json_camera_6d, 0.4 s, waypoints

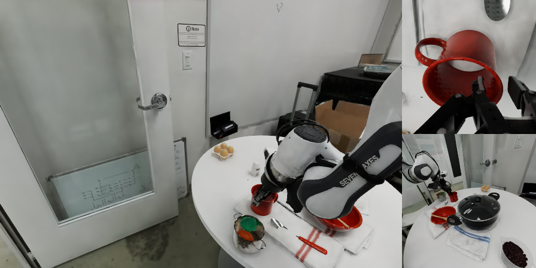R 203 235 697, -16 71 69, -70 41 -58, 30. Camera 603, 0 -89 -46
{"arm": {"position": [0.203, 0.235, 0.697], "rotation": [0.694, 0.578, -0.429, -0.702, 0.410, -0.583], "gripper": 0.030}}

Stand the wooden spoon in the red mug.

{"arm": {"position": [0.231, 0.196, 0.655], "rotation": [0.696, 0.574, -0.432, -0.701, 0.414, -0.580], "gripper": 0.030}}
